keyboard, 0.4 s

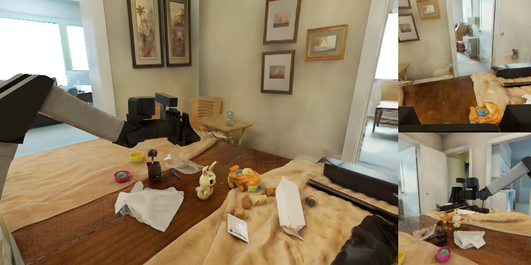R -17 235 722, 81 6 58, 58 6 -81, 38. Camera 437, 0 29 96, 100 0 0

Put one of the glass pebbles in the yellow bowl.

> d4 f45 w24 k5 e13 j9 x7
